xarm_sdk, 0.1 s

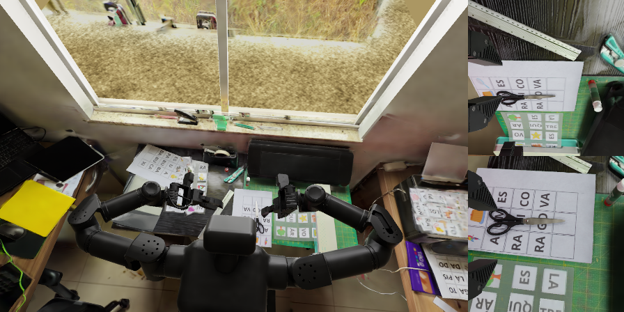R 275 -186 129, -2 20 -98, 8 -98 -21, 67. L 295 73 139, 1 -71 -70, 0 -70 71, 43. Camera -91 -24 1310, 50 3 -87, 8 -100 1
right.set_servo_cartesian([274.5, -186.5, 128.8, -168.1, 0.2, 4.9])
right.set_gripper_position(531)
left.set_servo_cartesian([295.4, 73.4, 138.7, 134.7, -0.2, 0.3])
left.set_gripper_position(340)

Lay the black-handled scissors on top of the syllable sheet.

right.set_servo_cartesian([276.0, -186.1, 130.7, -168.0, 0.0, 4.9])
right.set_gripper_position(540)
left.set_servo_cartesian([295.7, 73.0, 140.1, 134.7, -0.3, 0.1])
left.set_gripper_position(343)
